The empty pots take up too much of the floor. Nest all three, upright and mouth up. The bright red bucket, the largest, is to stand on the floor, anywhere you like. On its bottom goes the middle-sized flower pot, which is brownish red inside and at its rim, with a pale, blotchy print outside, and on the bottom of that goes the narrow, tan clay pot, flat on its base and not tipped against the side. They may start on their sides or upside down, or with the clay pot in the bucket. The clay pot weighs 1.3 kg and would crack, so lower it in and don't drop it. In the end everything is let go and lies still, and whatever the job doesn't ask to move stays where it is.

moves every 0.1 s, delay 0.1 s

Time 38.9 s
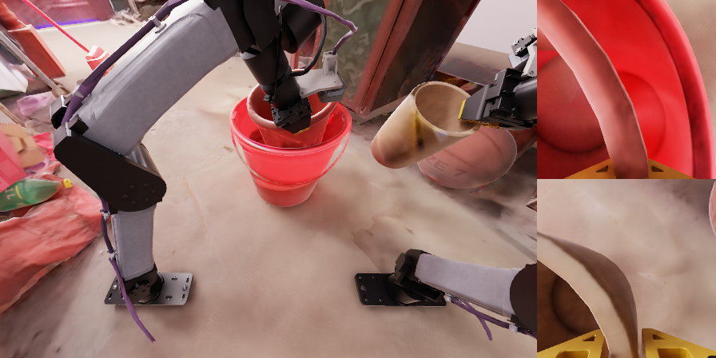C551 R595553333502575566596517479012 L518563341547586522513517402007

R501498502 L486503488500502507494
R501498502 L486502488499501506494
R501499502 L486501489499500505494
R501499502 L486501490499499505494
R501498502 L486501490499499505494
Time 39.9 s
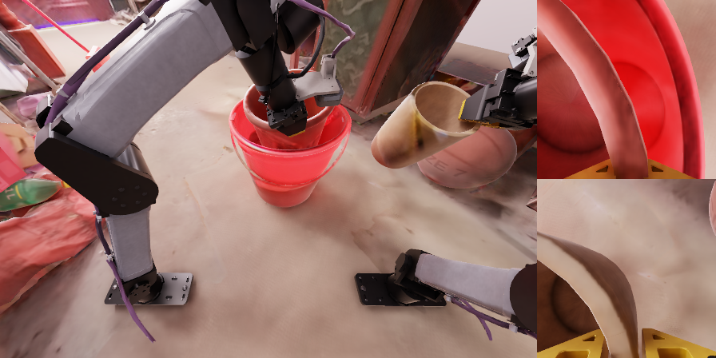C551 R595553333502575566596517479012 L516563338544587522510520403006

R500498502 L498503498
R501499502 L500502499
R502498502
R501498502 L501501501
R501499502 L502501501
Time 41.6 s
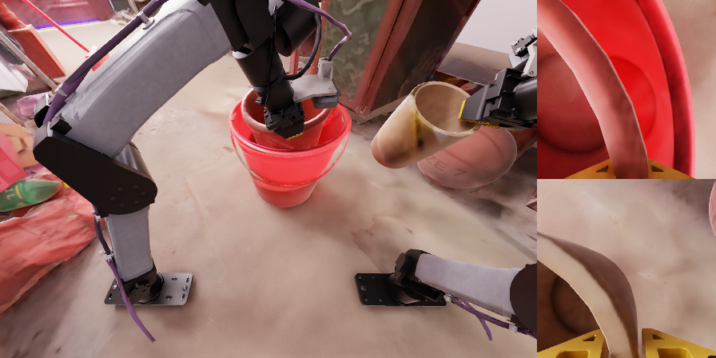C551 R595553333502575566596517479012 L514565337543589518510515402006

R501498502 L509532511487497500494
R501498502 L511531510487495499494
R501498502 L512529510489495499494
R501498502 L513529510490495499494
R501499502 L512523509493497499494
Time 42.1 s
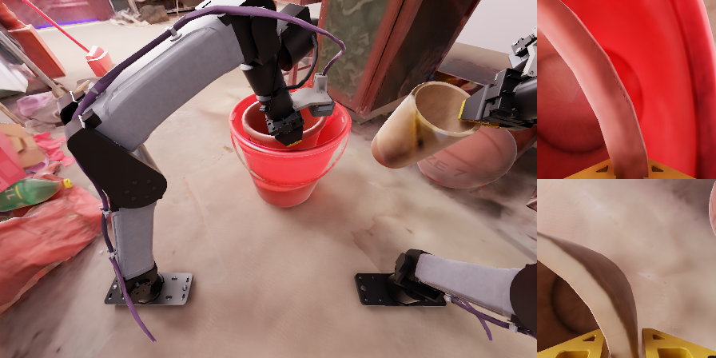C551 R595553333502575566596517479012 L515573339540591509515503401006

R501498502 L511523508494498500494
R501498502 L510522507494500500494
R501498502 L509523506494500501494
R500498502 L508522506495500501494
R501498502 L507523505495500501494
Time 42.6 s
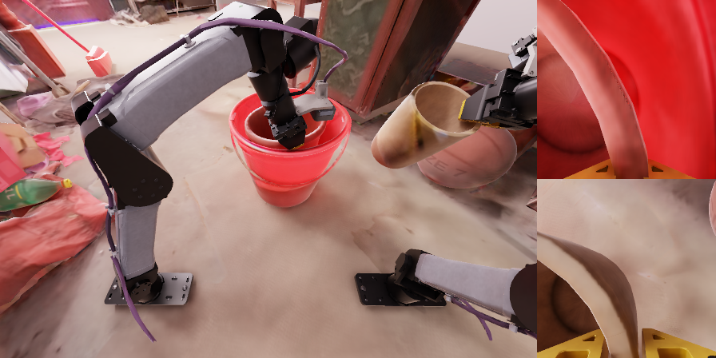C551 R595553333502575566596517479012 L516576340540592507517500401006

R501498502 L506523504494501502494
R501498502 L506524503494501502494
R501498502 L505524502493501503494
R501499502 L505523501494501503494
R501499502 L505522501494501502494
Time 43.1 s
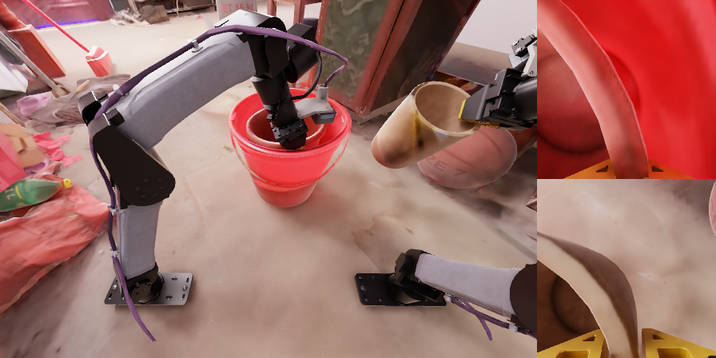C551 R595553333502575566596517479012 L517579341539592506517499401006

R501499502 L504519500494500502494
R501498502 L504518500494500502494
R501498502 L503518500494501502494
R501498502 L503518500494501502494
R501498502 L503516500495501502494
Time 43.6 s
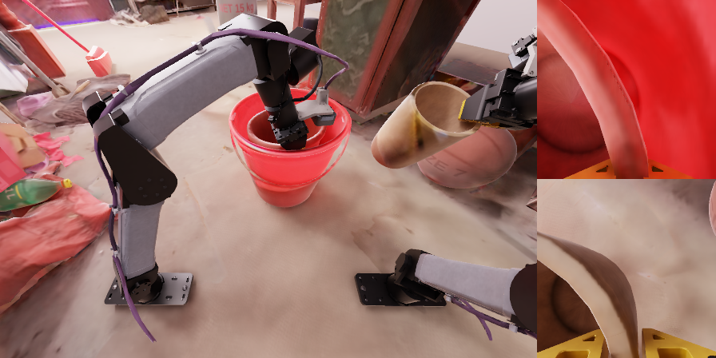C551 R595553333502575566596517479012 L517580341538592506517499401006

R501498502 L502512499496500501494
R501498502 L500505498
R501498502 L499497499
R501498502 L499497500
R501498502 L499497499
R501498502 L499497499
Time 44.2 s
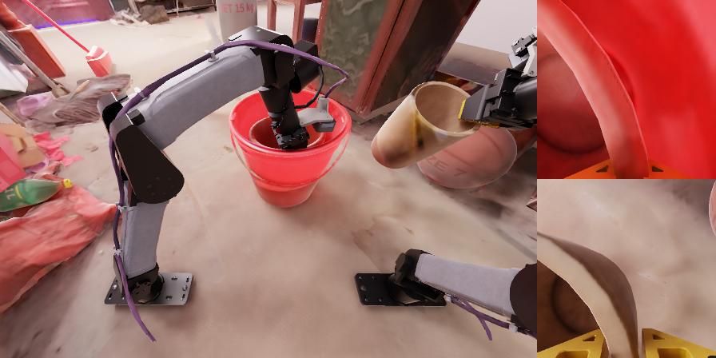C551 R595553333502575566596517479012 L518585341536593501517494402006

R500499502 L499498499
R501498502 L499498499
R501499502 L499498499
R501499502 L499498499
R501498502 L499498499
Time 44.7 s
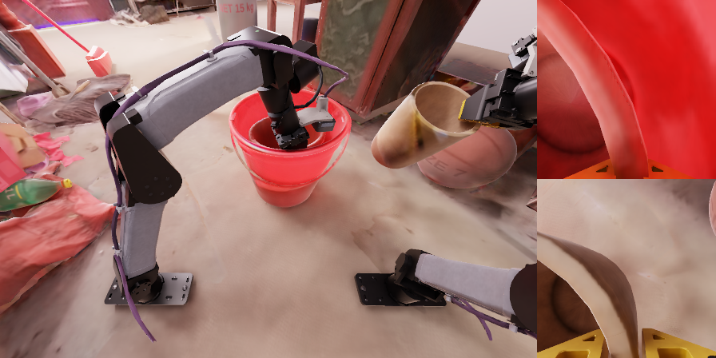C551 R595553333502575566596517479012 L518585341537593501518494402006

R501498502 L499498499
R501499502 L499498499500501500520
R501498502 L499498499500501500520
R501498502 L499498499500501501516
R501498502 L500499495
R501498502 L500499495
R501498502 L500499495
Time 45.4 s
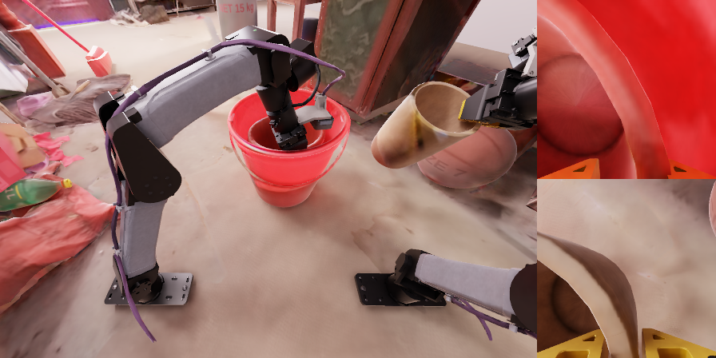C551 R595553333502575566596517479012 L518584343538592502518495402025

R501498502 L500492499500501500500
R500498502 L499488503
R501498502 L499479503502500497500
R501498502 L498477502503500495500
R496480496507500499490 L497473503506499492500
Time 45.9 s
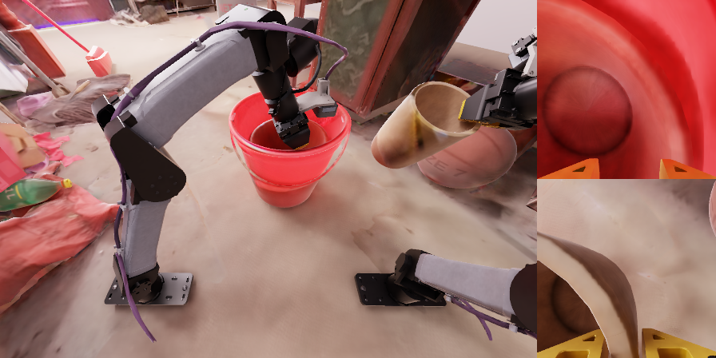C551 R595553333502575566596517479012 L519577343543590505517497401025

R490462491512500499490 L497457504510499487500
R483444488518499500490 L490442505513496483500
R476435487520498503490 L484434506514493480500
R467440494518493510490 L470439508512486481500
R460449502514489516490 L461447510510481482500
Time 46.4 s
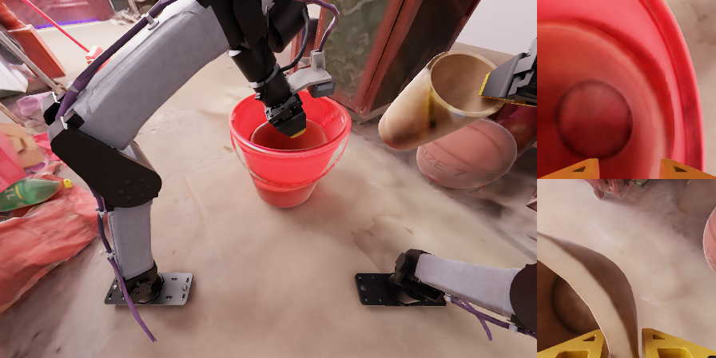C551 R593537332504563578597516482012 L514562340554584512517503402025

R457466514508485518490 L460459509507479483500
R459480524503484519490 L464465509507479483500
R466489526500486517490 L471471510507481485500
R469491527499488514490 L472474510507481485500
R467490528500487511490 L470476509507481485500
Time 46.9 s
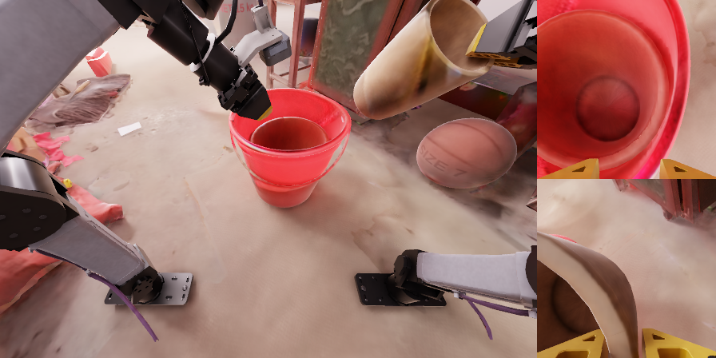C551 R578526338479555581594533503012 L497548336562574527536503407025

R468488525502488510490 L471479509507482486500
R466491525502488509490 L469479506508481485500
R465492527502488508490 L469480505508481484500
R466491527503488507490 L470484506507481485500
R466494528503489505490 L470484506508481485500
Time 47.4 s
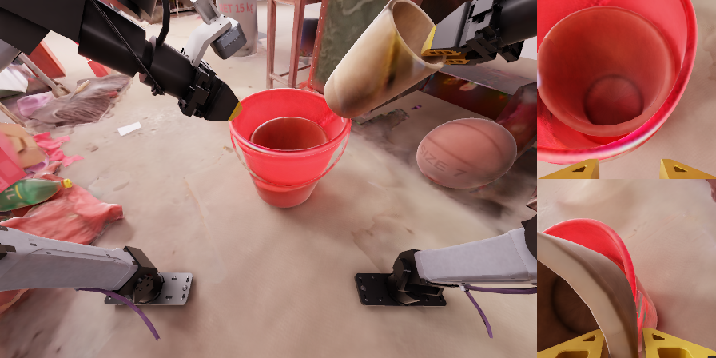C551 R566529347462559571590540515012 L484545330565565539552499414025

R466497527502490503490 L470486504509481484500
R468498523502491502490 L472490505508482485500
R469502521501493500490 L470491503509481484500
R471506520500495497490 L468492502510479482500
R479502516501497497490 L475493505509482485500
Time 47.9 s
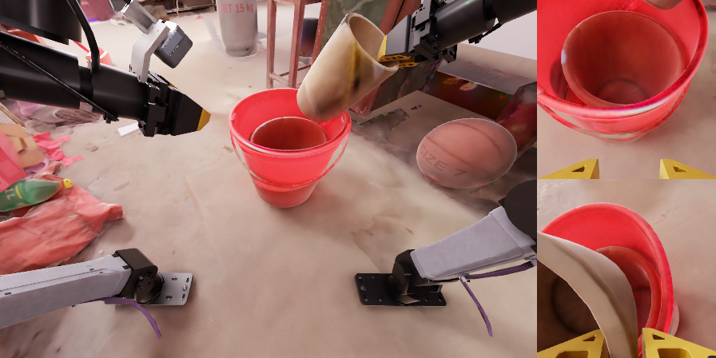C551 R553535357452564560587541526012 L471545324567554552564493424025

R478505516500497497490 L485488512508486489500
R478510514499497496490 L495484519508490492500
R483505510500498496490 L499489523506491495500
R481509509500497495490 L499492522505492496500
R483508507500498494490 L498493521505492496500
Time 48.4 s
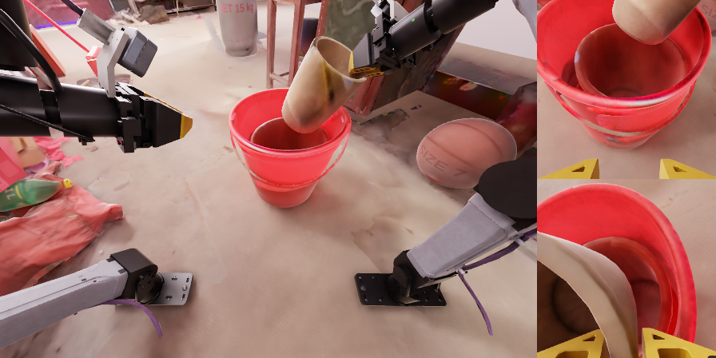C551 R544543363453571552588537530012 L466544320567546559569490428025

R484508505500498493490 L498493521505492496500
R489503503501499495490 L499493518504493497500
R492503501501499495490 L500491513505496497500
R496502499501500495490 L501491508504498498500
R495502499501499495490 L500492504504499498500
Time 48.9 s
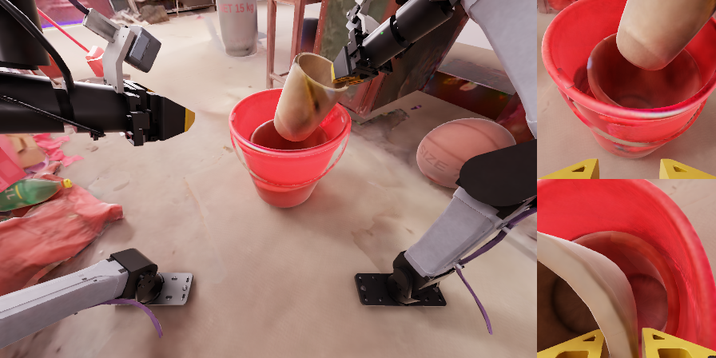C551 R538549365456576548589531532012 L466543325564543563573490433025

R495502499500499496490 L500495501
R495502499500499496490 L500498499
R497501497500499496490 L500500498
R498500496500499496490 L500501498
R498500495500499496490 L500500498
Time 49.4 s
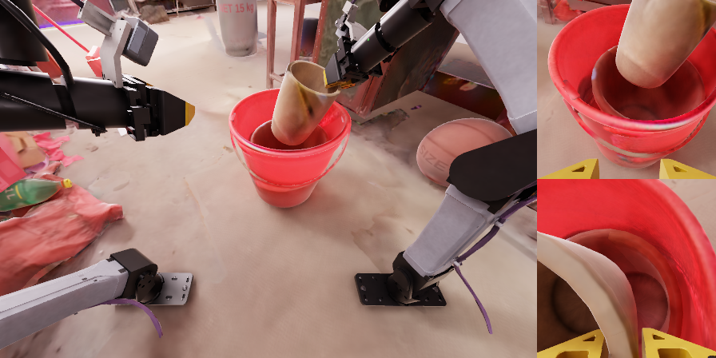C551 R535553367458579545590529533012 L466542326564541565574491433025

R499499494500499496490 L500500498
R501498493500499497490 L500500498
R502496493 L500500498
R504495492
R504495492
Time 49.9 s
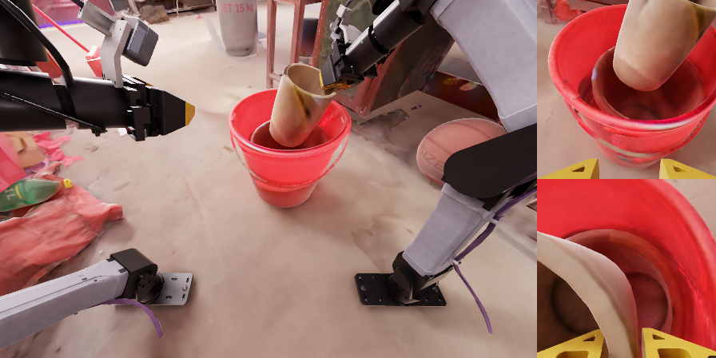C551 R533554368459579545590527534012 L466542326564541565574491433025

R504495492
R504496492
R503497492
R502498494
R502498495
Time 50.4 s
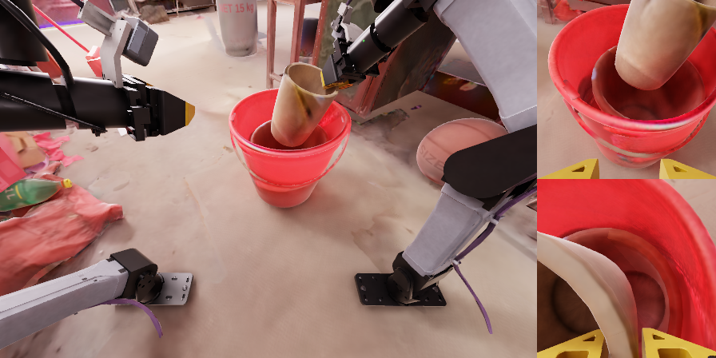C551 R534553367460580545590526534012 L466542326564541565574491433025

R501497496
R501496498
R501496498
R501496499
R500496499
R500496499
R501496499
R500496499
R500496499
R500496499
R500497499
R501497499
R500497499
R500497499
R500498499
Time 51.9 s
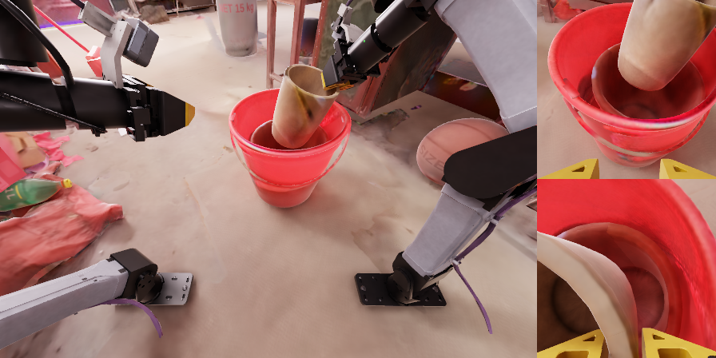C551 R534553366461581544590526534012 L466542326564541565574491433025

hold
hold
hold
R500502501
R500502501
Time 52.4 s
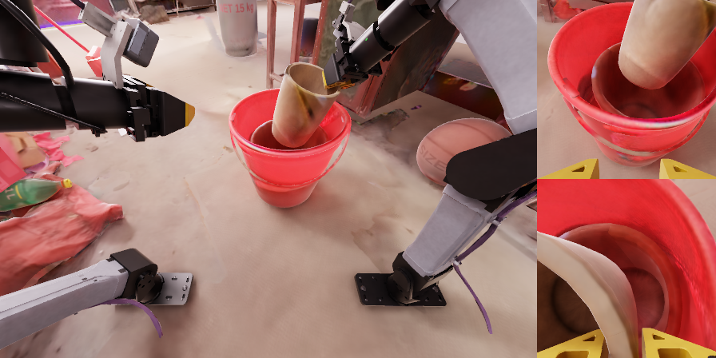C551 R534552366460580545590526534012 L466542326564541565574491433025

R500502501
R499502501
R494512505502498496490
R488523508505495492490
R485536509504493488490
R485544510502493486490
R488546513501494486490
R492544516501495486490
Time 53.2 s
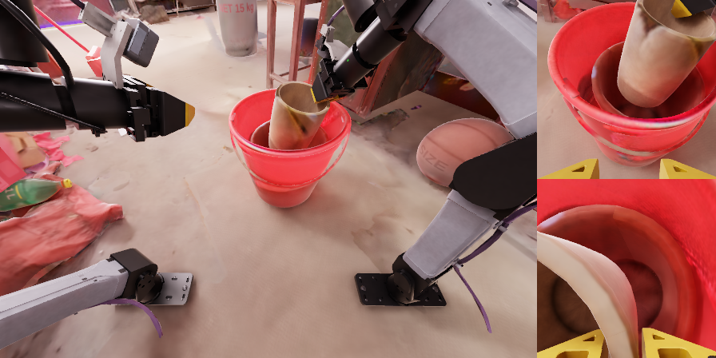C551 R529562364464584541589517542012 L466542326564541565574491433025

R493543517501495486490
R493545517500495486490
R493550516498496487490
R493555515495497488490
R496559515493498488490
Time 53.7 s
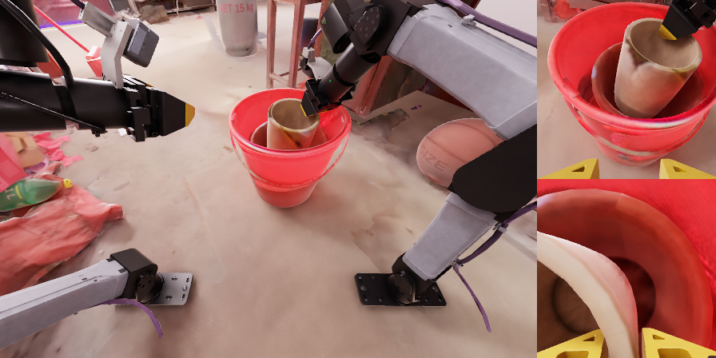C551 R525570366469585542587509548012 L466542326564541565574491433025

R497560515492499488490
R499557513493499488490
R499554510495499487490
R499551507495498487490
R498550505495498487490
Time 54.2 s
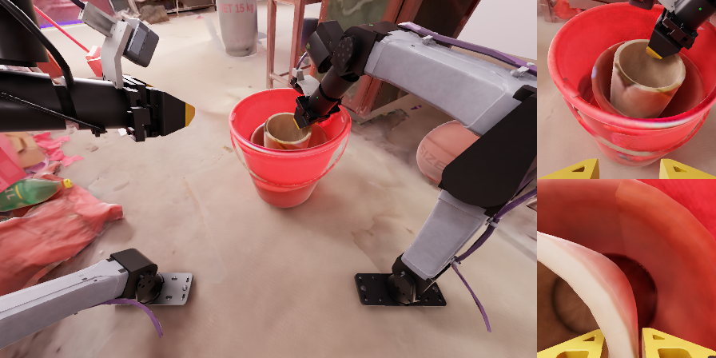C551 R522581368472588538587506550012 L466542326564541565574491433025

R500550505494499488490
R503550505493501489490
R506545505493502489490
R509544505493503489490
R510542504493503489490
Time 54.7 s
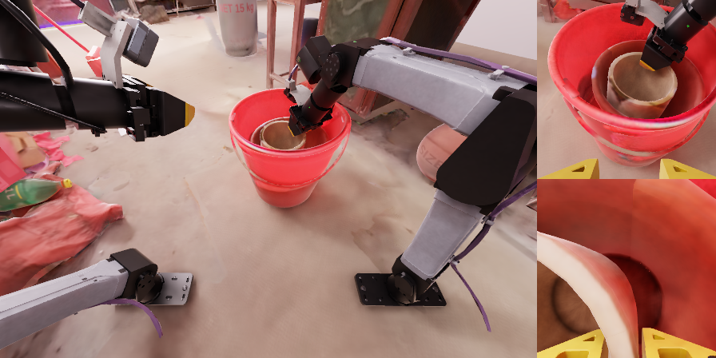C551 R520587368473589537586504552012 L466542326564541565574491433025

R510543503492503490490
R510545502491504490490
R511546502491504489490
R512547502491504489490
R512544501491504489490
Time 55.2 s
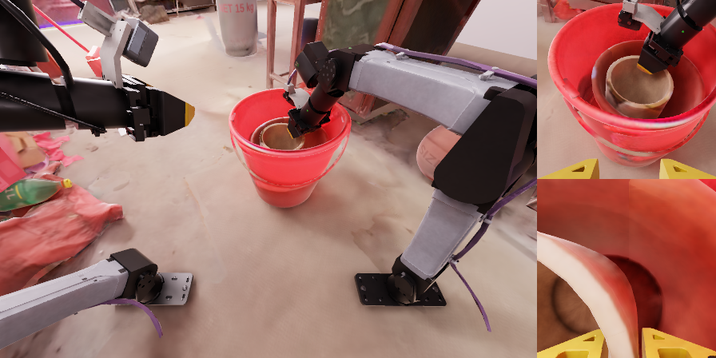C551 R519590369474589537586504551012 L466542326564541565574491433025

R512541501491504489490
R512537500492503490490
R512536500492503490490
R512535500493503490490
R513535500492503490490
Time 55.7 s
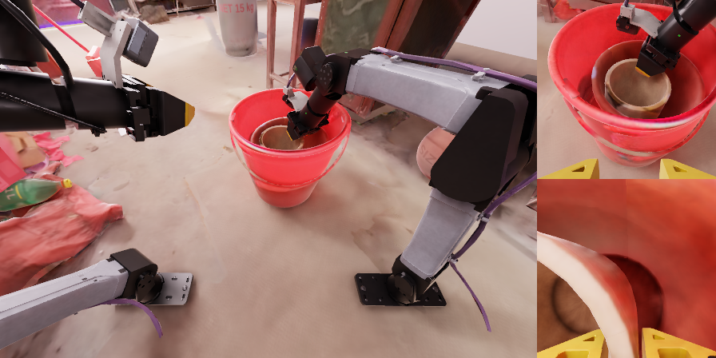C551 R519592369475590536586504550012 L466542326564541565574491433025

R513533499493502490490
R511525497494502492490
R508513495496501494490
R505501496498500497490
R505500496
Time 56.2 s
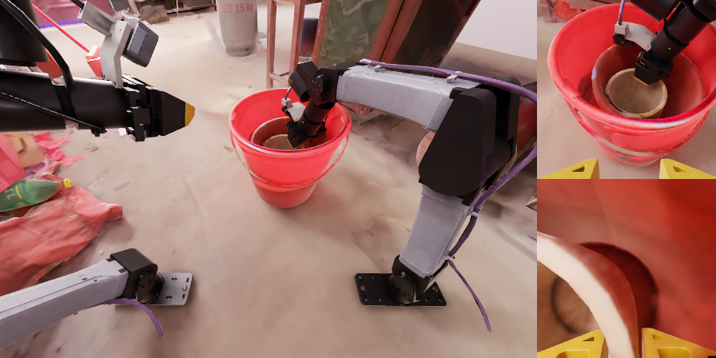C551 R521601370482593532588501548012 L466542326564541565574491433025

R505500496
R504500495
R503500495
R504500496
R504500496
R504500496
R503500496
R503500497
R502501498
R501501499
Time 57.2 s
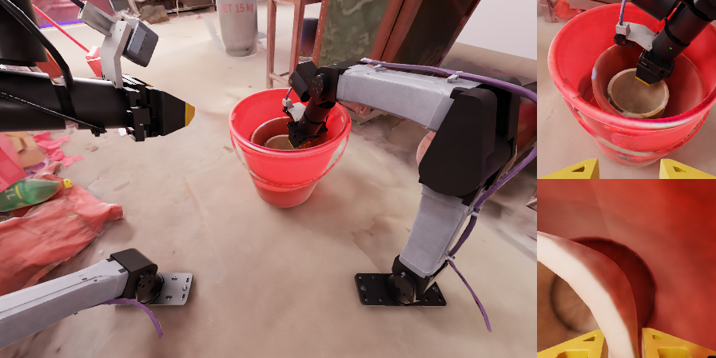C551 R522601369484594531588500547012 L466542326564541565574491433025

hold
hold
R499501499500499500521
R499501499500499500521
R500502499500499500517
R502510495497499499500
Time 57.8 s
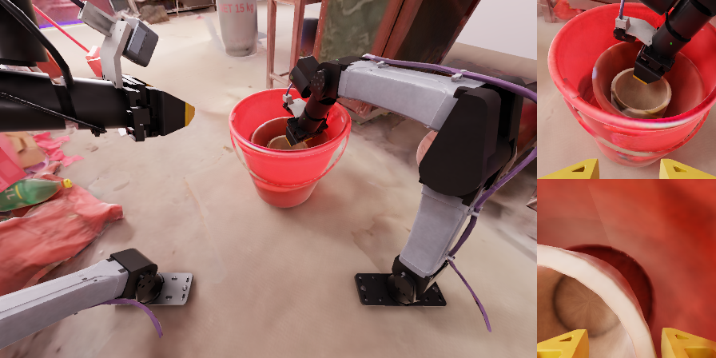C551 R521597371482592534588500547031 L466542326564541565574491433025

R504515494496500497500
R504516494496500497500
R503504493496500497500
R500488492497500497500
R498470493
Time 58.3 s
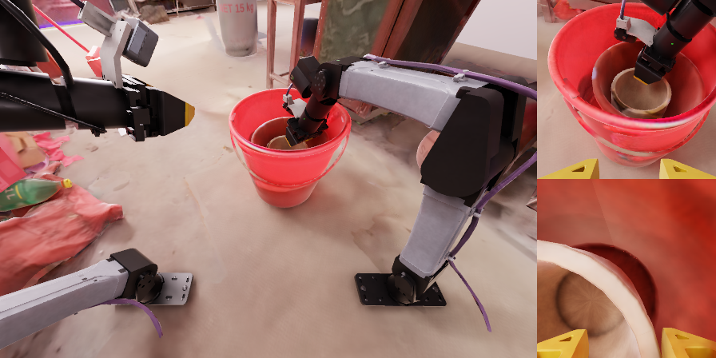C551 R521598370482593533588501548031 L466542326564541565574491433025

R497459492498500499500
R499458492498500498500
R503464489495501497500
R504468490497501498500
R504471490499501499500
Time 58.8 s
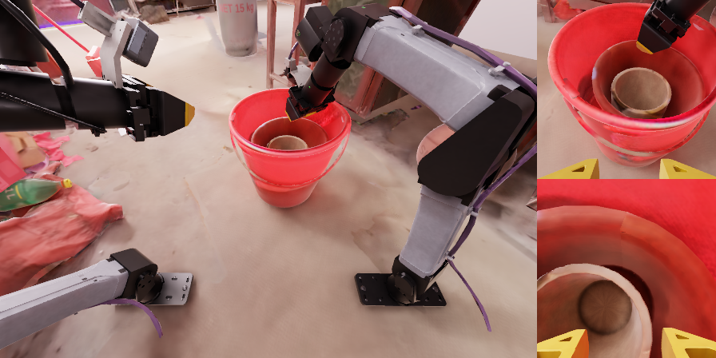C551 R519574371476588542587501549031 L466542326564541565574491433025

R505471489502501501500
R505465489505501504500
R512462478507500508500
R520454466510499512500
R527449455513498516500
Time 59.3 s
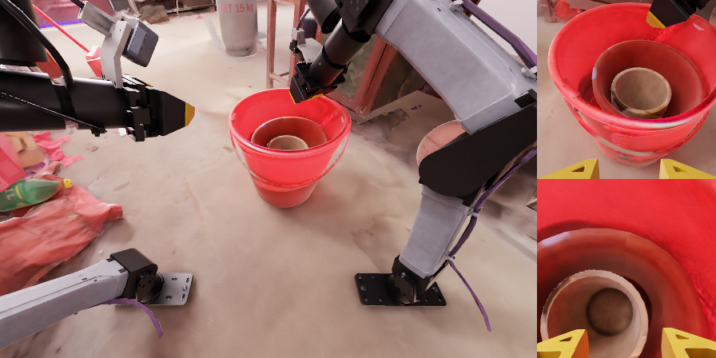C551 R521560367471583547587502549031 L466542326564541565574491433025

R526447455516497519500
R522460464516497518500
R515473471515496515500
R510482477513496513500
R509485478513496512500
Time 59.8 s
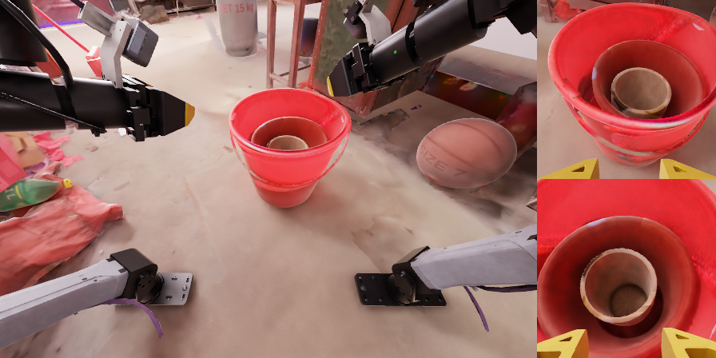C551 R533544345454567559584511553031 L466542326564541565574491433025

R509485477514496512500
R508485477514496512500
R504485486512496509500
R502488491511497508500
R500494495509497506500
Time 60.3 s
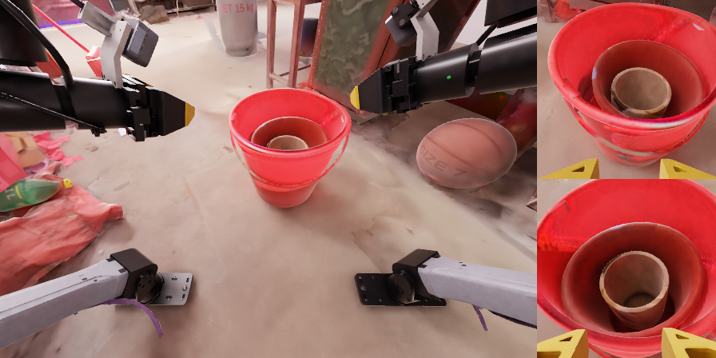C551 R538541333444552565580514558031 L466542326564541565574491433025

R501499494508498505500
R502495495508498505500
R501492497508498505500
R500492499507499505500
R499494499506499504500
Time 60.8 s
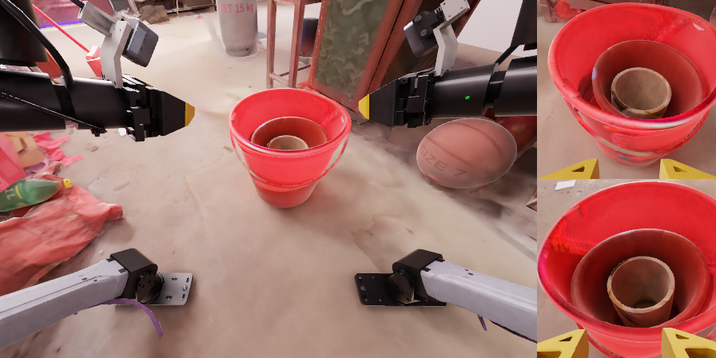C551 R540542328440544566578514561031 L466542326564541565574491433025

R500496499506499503500
R500495499506499504500
R500495501505499503500
R499494504504500502500
R498494506503500502500
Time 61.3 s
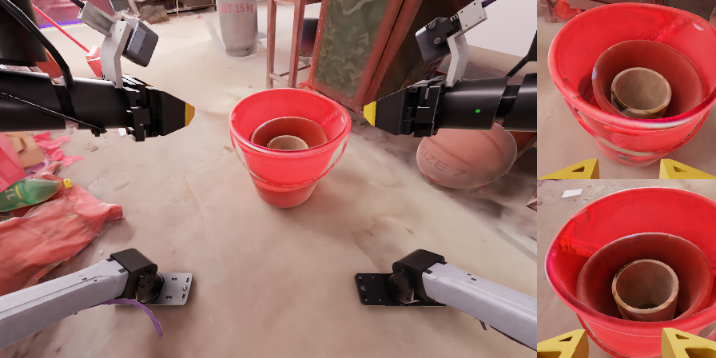C551 R541542324438540567577513563031 L466542326564541565574491433025

R498495507503500501500
R497495507
R498496507
R498497507
R498499506
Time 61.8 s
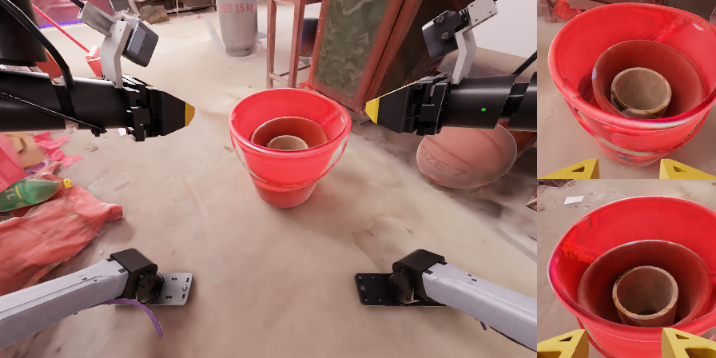C551 R541540324437537568576512564031 L466542326564541565574491433025

R499501504
R499502503
R500502502
hold
hold
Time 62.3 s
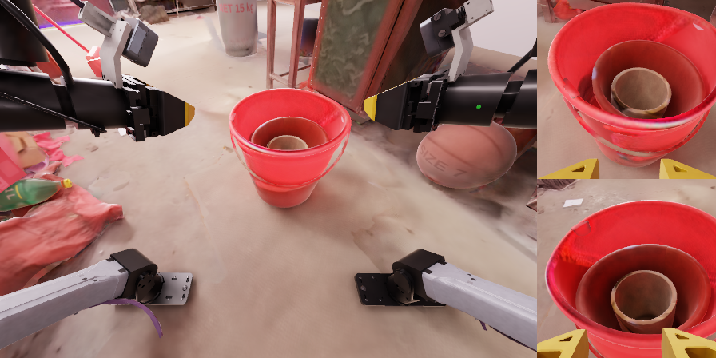C551 R541540326437536569576512564031 L466542326564541565574491433025

hold
hold
hold
hold
hold
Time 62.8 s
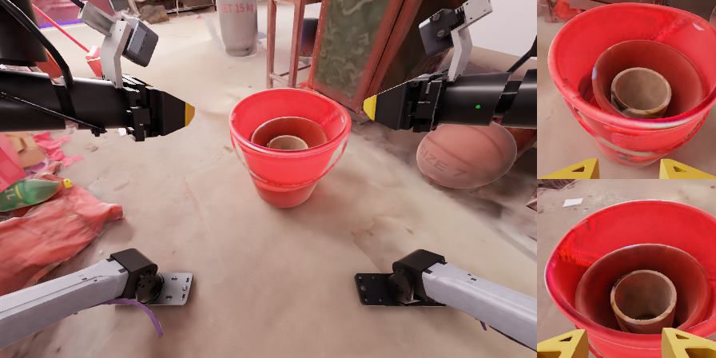C551 R541540326437537569576512564031 L466542326564541565574491433025

hold
hold
hold
hold
hold
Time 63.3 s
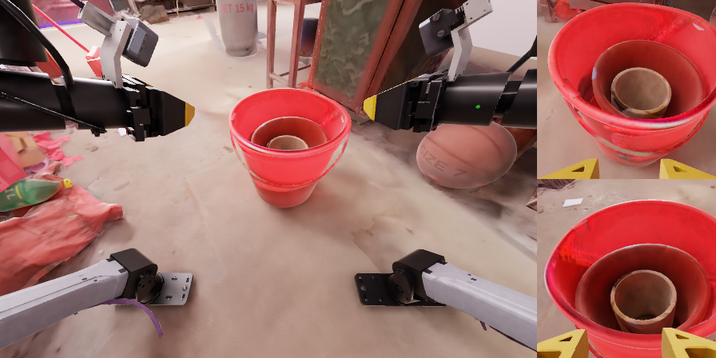C551 R541540326437537569576512564031 L466542326564541565574491433025

hold
hold
hold
hold
hold
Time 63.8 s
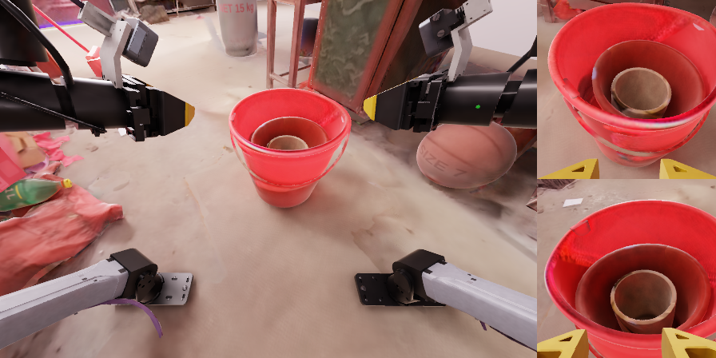C551 R541540326437537569576512564031 L466542326564541565574491433025

done
